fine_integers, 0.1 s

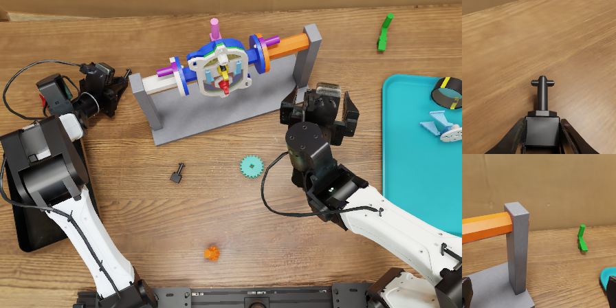R 385 -125 228, 95 -24 -20, -23 -97 8, 93. L 547 345 14, 75 -51 -43, -57 -82 0, 23. Camera 30 42 908, 33 2 -94, -2 -100 -2
38455,-12454,22764,22782,-1865,18330,9313,54673,34543,1363,23066,-7186,14669,2328

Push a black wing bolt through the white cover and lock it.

38454,-12461,22768,22761,-1882,18334,9380,54149,35063,3348,23060,-7195,14693,1183
